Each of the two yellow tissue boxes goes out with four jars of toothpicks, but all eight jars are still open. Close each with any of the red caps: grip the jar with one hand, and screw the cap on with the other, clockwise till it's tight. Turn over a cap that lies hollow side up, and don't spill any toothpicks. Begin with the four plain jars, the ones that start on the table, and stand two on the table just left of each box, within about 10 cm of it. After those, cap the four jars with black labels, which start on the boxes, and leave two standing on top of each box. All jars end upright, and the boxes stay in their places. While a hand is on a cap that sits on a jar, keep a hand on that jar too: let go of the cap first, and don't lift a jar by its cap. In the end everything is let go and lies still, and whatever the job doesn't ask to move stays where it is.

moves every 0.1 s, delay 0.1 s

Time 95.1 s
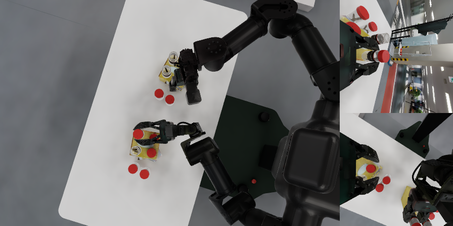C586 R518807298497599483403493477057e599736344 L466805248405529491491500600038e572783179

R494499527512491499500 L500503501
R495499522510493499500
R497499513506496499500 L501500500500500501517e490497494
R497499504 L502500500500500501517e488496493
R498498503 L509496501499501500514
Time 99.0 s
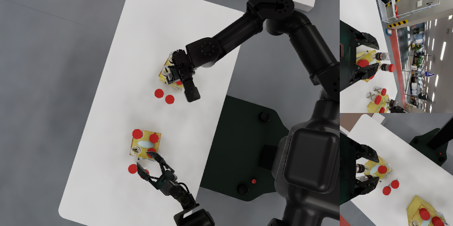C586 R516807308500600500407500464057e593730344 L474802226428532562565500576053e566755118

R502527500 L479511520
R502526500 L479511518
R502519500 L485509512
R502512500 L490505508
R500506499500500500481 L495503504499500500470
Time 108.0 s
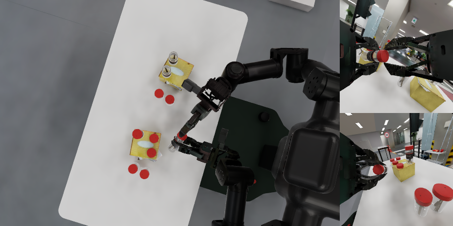C586 R518806247450554432545583533041e630779314 L508812243408519535534584542038e568777145

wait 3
R500500500500500500522
R501500500500500500522
R501499501500500500517
R502499503500500500507
R501499503 L495501495501500499490
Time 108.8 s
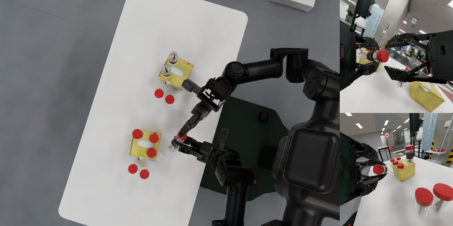C586 R518806246450554432545583532062e630779314 L508812243408519535534584542038e568776144

L489502489502501498490
L482492485505502495490
L479479485508502492490
L482477490507501495490
L484476492508502495490
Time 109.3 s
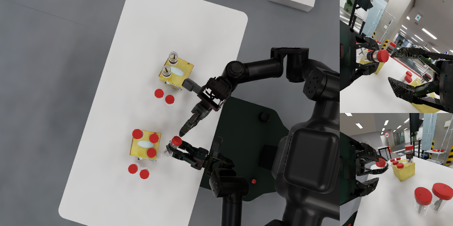C586 R519806247450554432545583533063e630779315 L501808238411524540542577548038e565770134

L484475492509503492490
L480471490509502493490
L478476493511503491490
L474481493513503489490
L468490494513503489490e501484484
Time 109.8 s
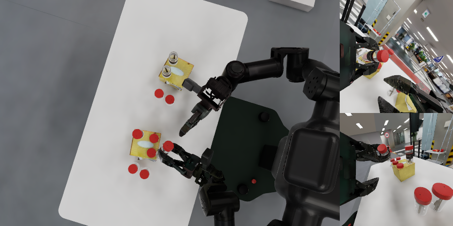C586 R519806247450554432545583533063e630778315 L493797235419530550557559557038e563759124

L467502496512503489490
L467509495512503488490
L467509497513503488490
L466508496513502488490
L467508498513503488490
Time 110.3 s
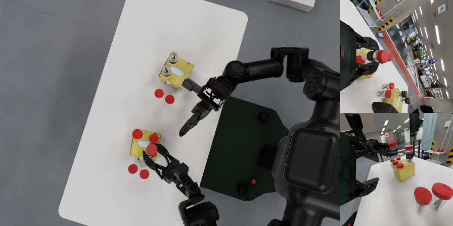C586 R519806247450554432545583533063e630778315 L479798236431533564572529563038e562755120

L467507498513503489490
L467508498512502489490
L475513498509501492490
L483515498506500495490
L492515498502500497490
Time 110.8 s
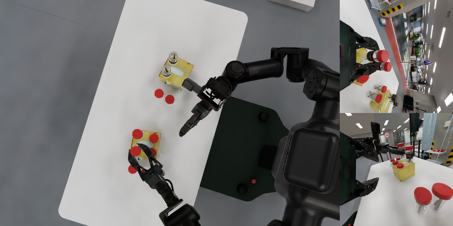C586 R519806247450554432545583533063e630778315 L466803236441530575579502562038e560759125

L496510499
R504495507501499501500 L499504500e503506504
R509491514 L500503500e503505502
R508492525505499505492 L500502498500500499517
R507495530509497509492 L500502498500500500517
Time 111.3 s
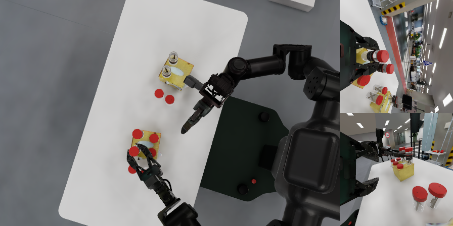C586 R521804251450554433543583535062e632776318 L465806236441530575579500562038e561761127

R503497535511496511493 L506498491500500500516
R502499536512496513500 L511494484500500500509
R502500537512496513500 L515490481499500499500
R502500536512496512500 L518490481497499497500
R501499537512496513500 L518493490493499493500
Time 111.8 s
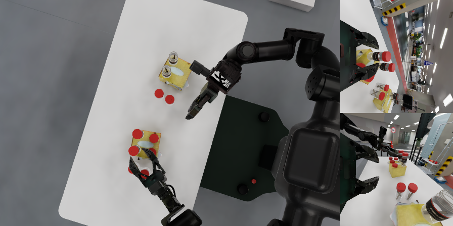C586 R523803269442555440521581554055e638769328 L469804230441532574578500562055e563757121

R502499536512495513500 L517497500489499489500
R503500537512496513500 L514494506488499489500
R502499536512496513500 L512492508487499489500
R502500535512496512500 L512494508487499488500
R500500536512496513500 L511492510488499489500
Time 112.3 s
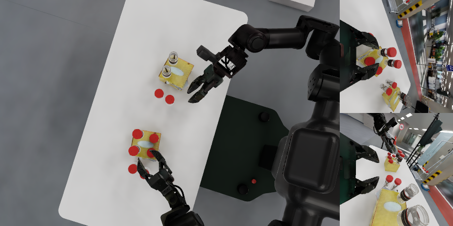C586 R524802288434552446496569572055e645762334 L478805228449560562576498565056e557750121

R499500535512495513500 L508494510487498489500
R499500535512495512500 L507495512487498488500
R498499535512496512500e512492502 L504496514487498487500
R499501536512496512500e512495500 L502498515487498487500
R498501535512496513500 L501499516487498487500
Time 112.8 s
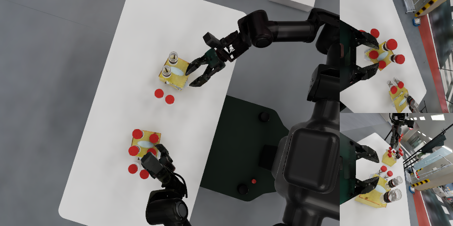C586 R522801306426547451474547584055e652756337 L484805233464584541572498569056e541752140

R498502536512496512500 L502501515487498487500
R498503535511496512500 L503502514486498487500
R496502534511497512500 L503503512487498488500e473463541
R498504521506499506500 L500501507492499493500e482469523
R496504515505498505500 L497501502492499495500
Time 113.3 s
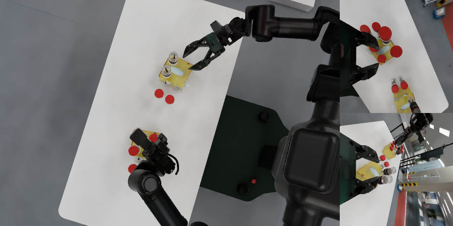C586 R521801323420539455460521589055e654754337 L486806240483597520570498572056e527742164

R492501515506497507500 L502502505492498493500
R492501516505499506500 L502501507493499493500
R494502512504499505500 L500501504494499495500e493476524
R496502507503499503500 L499500502496499497500e494478513
R496501506502499502500 L497499500496499498500
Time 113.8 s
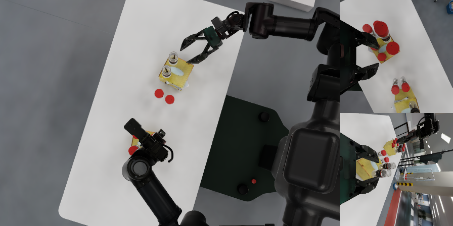C586 R518801330418535455455508589055e652756337 L487807243494599508568498573056e523732176

R496500506502499502500 L500501501496499497500
R496501506502499503500 L501501503497499497500
R496501505502499503500 L500500503497499498500
R496502506502499502500 L500500502497499497500e499485516
R496501505502499502500 L501500502497500497500e500484516
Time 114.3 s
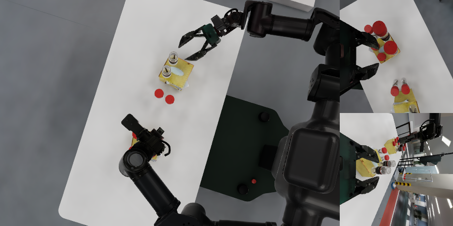C586 R516801333417533455453502588055e650758337 L488807244499600502567499574056e522727184

R498501503 L496498498
hold
hold
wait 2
R490505492 L501510501
R481510486 L502520501
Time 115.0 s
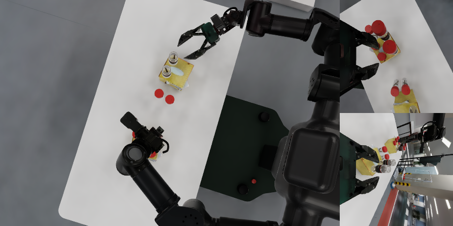C586 R514801334417533455452500588055e648759336 L487807244500600500567500574056e522724188

R477511484 L503525500
R476511486 L501524500
R482507491 L500517501e500500500
R488505494 L500511501e499496499
R494503498500501500470 L498504498499500501480
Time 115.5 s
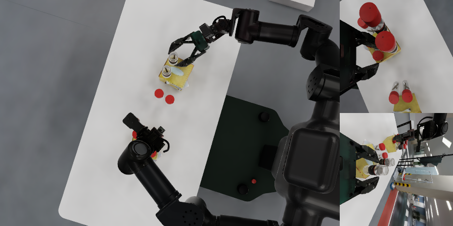C586 R505806327417532455452500588055e640764334 L488818244501600500567499574056e523727189

R497501499500501500470 L499502499500500501480
R499501500500500500478 L500501501501500501485
R500501500500500500487 L500501500500500500494
R501491498501500500487 L500501500500500500495
R503481496501501500487 L500501500500500500495
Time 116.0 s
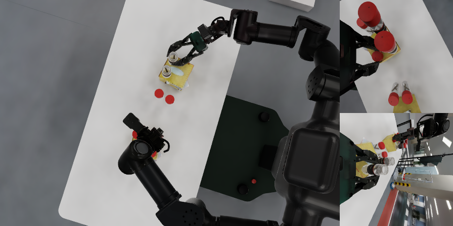C586 R504806327417533455453500588038e639764333 L488818244500600500567500574042e523726189

R508474489504502502490 L500501500500500500495
R513474481507503503490 L500500500500500500505e499493500
R514478478506502502490 Le499492500
R515479477507503502490 L500496498
R516479476508504503490 L501490500501499500500
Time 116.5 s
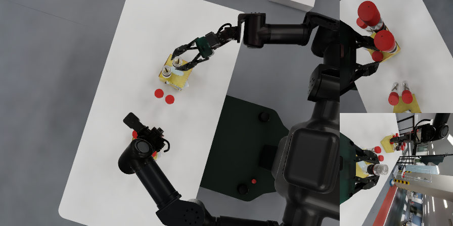C586 R508795320414534463458491590038e649759335 L488818244500600500567500574041e523725188

R518479471508503503490e525493495 L503486502
R512487483505501502490 L501490502
R508493480506503503490 L508488506507499500500
R509498475511506503490 L516483508512497499500
R509508463511505503490 L525484508515496498500
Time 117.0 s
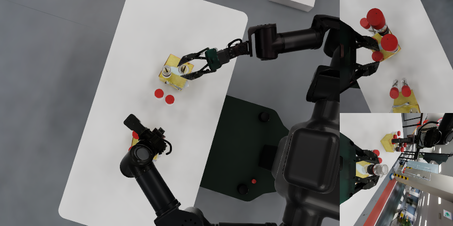C586 R514789310409535476466475591038e658757333 L490813245499600506566496575041e522725180

R504516466511505504490 L531486512517497498500
R502522466511505503490 L534488511518497498500
R501520466511505503490 L534487512519496498500
R501519465510505504490 L535488511518497498500
R501520466510505504490 L536488511518497498500
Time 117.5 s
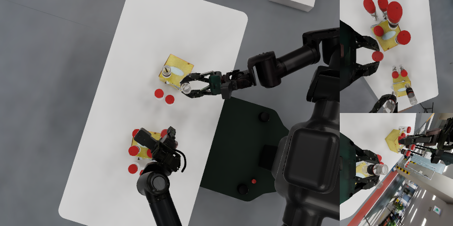C586 R516798296405531495479452585038e657764327 L502805250498593537559472576041e525730152

R502522467511506503490 L536488512518497497500
R502522468511506503490 L536489511517497497500
R501514477505502501490 L525494507510498498500
R501512482505502501490 L523495506509499498500
R499510486508504503490 L521492508512498498500
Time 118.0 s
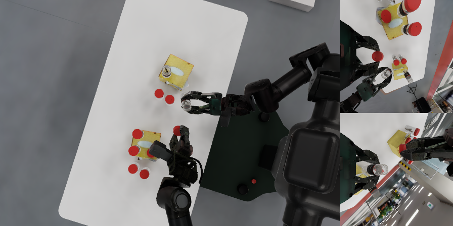C586 R516806283404526509490437577038e653774316 L514800254495580559554452569041e534735136

R501515479506503501490 L524495506510499497500
R500510488504502501490 L519497505506500497500
R500505489503501501490 L515498506505500498500
R500503491503502501490 L512499507505499498500
R500502489502501501490 L513500507505500498500
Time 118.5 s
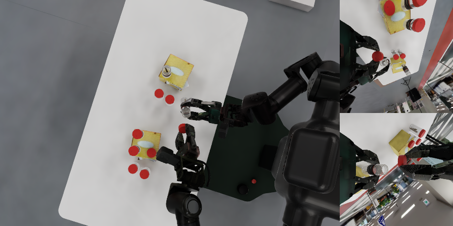C586 R516810277404522516496429571038e649778309 L520798256494572569552444564041e538737130

R500502492502501500490 L512500506504500498500
R500502493502501500490 L511500506504500498500
R500500495 L510500505503501498500
R500499496501501501490 L508502504
R500496496e501503492 L507503506
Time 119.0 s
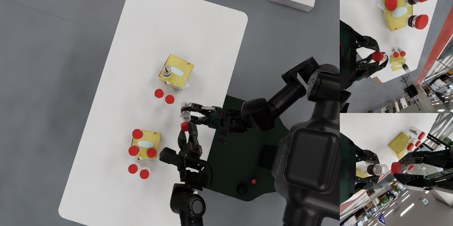C586 R517811273404521518497427569038e648780305 L522798258493569572551440562041e540739129

R500497495 L507503506
R501500498 L508502504
L507501503
L507501503
L507501503
L507501502
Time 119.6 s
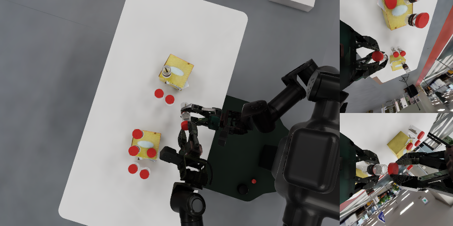C586 R516810272404520519498427568038e648781303 L522798259493569572551440562041e540739130

L505500502
L502499501
L502499501
hold
hold
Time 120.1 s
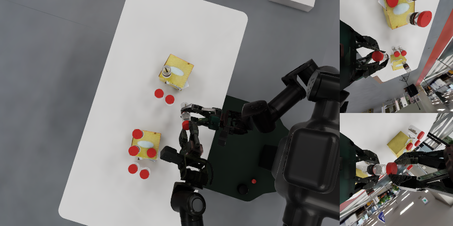C586 R516810272404520519498427568038e648781303 L523799259495568573551439561041e539739130

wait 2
L499503505
L498506509
L497506507
L497506505
L498506505
L498505502
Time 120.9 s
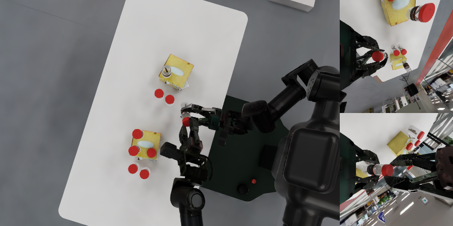C586 R516810272404520519498427568038e648781303 L523800263495568573551439560041e538741133

L499505501
L499505503
L499503503499516517500
R500500499 L499501501498532535500
R500499499 L498499500496537541500
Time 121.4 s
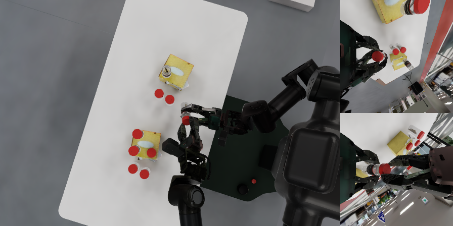C586 R516810272404520519499427568038e648781303 L523802265495568573570450551042e537741135

R500499499 L499500499496537541500
R500499500 L499499500497537540500e495492503
L500499499496537540500e497493500
L499499500497535539500
L499499499498522524500
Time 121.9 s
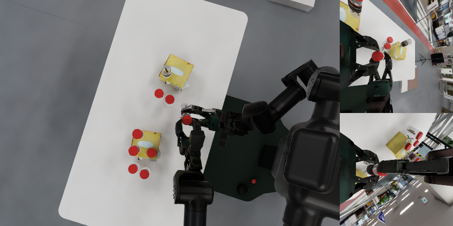C586 R516809271404519519499427569038e648781303 L523802265495568573597520488042e533735137

L499500498498523525500
L498499499497533536500
L499499499497537541500
L499500499498521523500
L497500498499505506500e501500498
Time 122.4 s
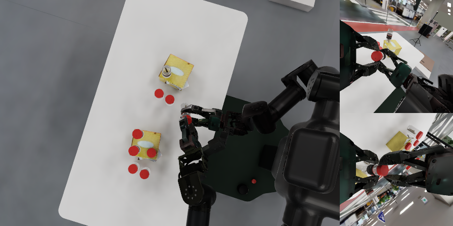C586 R516809271404519519499427568038e648781303 L524802265496568573553564444042e531729136

L496500499e502504498
L496500499
L496500499
L496499499
L496500499
L497500499
L497500499
L497499500
L497499500
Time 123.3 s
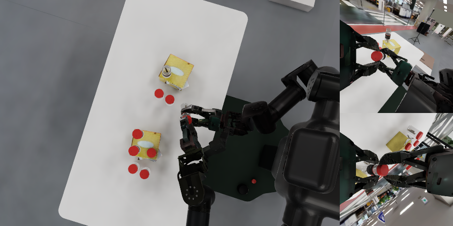C586 R516809271404519519499427569038e648781303 L524802265496568573550565442041e531729136

L498500500
L498500500
L498500500
hold
hold
R500500500 L499500500499508510500
R500499499 L499500500499517519500
L500500500499512512500
L499501499499503503500
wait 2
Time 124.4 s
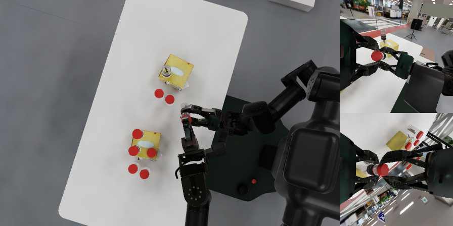C586 R516809271404519519499427568038e648781303 L523802265495568573529571436041e531727136

hold
L499500500500500500522
L499499499500500500522
R500499498 L502499499500500500516
R500498498 L508499499500501499506
R500501507499499500490 L509499500
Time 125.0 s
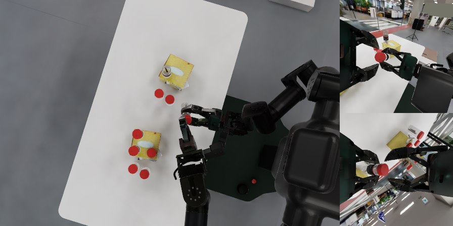C586 R516809271404520519499427568038e648781303 L520801264493568573529571436061e531726136

R500505517498499500490 L509500500
R501496529495500500490 L509500501
R502487534492500500490 L509500501
R502480533493501501490 L509501501
R502479533493501500490 L509501501
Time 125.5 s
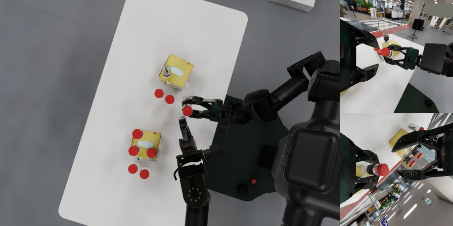C586 R518808281404523515496434575038e653776311 L521801264493568573529571436061e531726135

R503478531491500500490 L507501501
R502475534492500501490 L505501500
R502483524495500501490 L503501500
R501483525494500500490 L502501500
R501483529491500499490
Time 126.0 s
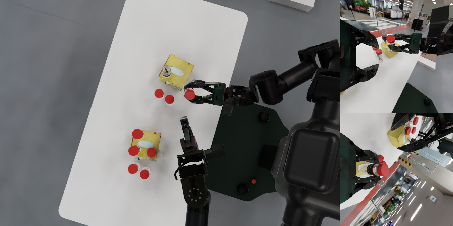C586 R519800295404526511495446584038e659769319 L522801264494568573529571436061e531726135

R499478535492501501490e514488505
R493488533489500500490e508495500
R487496535487500500490
R483501539487501500490
R481504537486501500490
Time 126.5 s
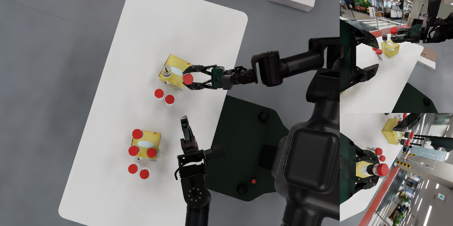C586 R517796309405530502491466594038e662766321 L522801264494568573529571436061e531726135

R479504535486501500490
R479505535487501499490
R479505534487501500490
R480505533487501500490
R486511526490501500490
